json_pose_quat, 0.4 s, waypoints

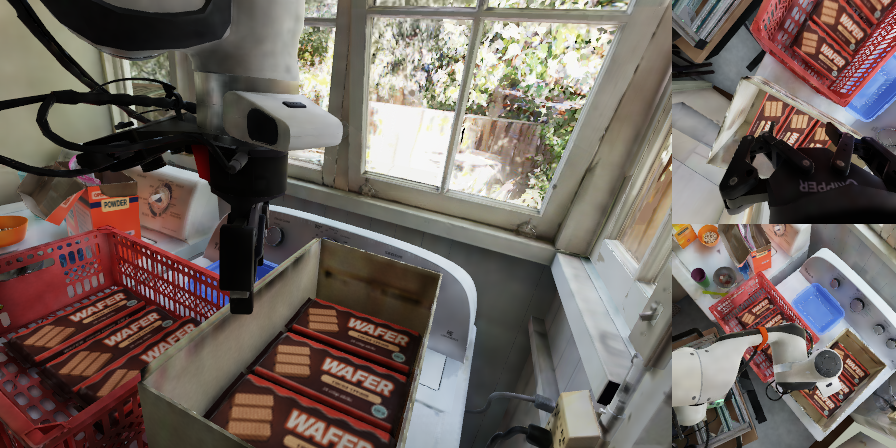R 419 -122 265, 1 2 -100, 67 74 2, 87. Camera 240 -392 482, 70 60 -38, 68 -73 11
{"arm": {"position": [0.419, -0.122, 0.265], "rotation": [0.003, 0.359, 0.933, 0.011], "gripper": 0.087}}

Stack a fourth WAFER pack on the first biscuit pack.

{"arm": {"position": [0.392, -0.007, 0.255], "rotation": [-0.001, 0.161, 0.987, 0.000], "gripper": 0.088}}
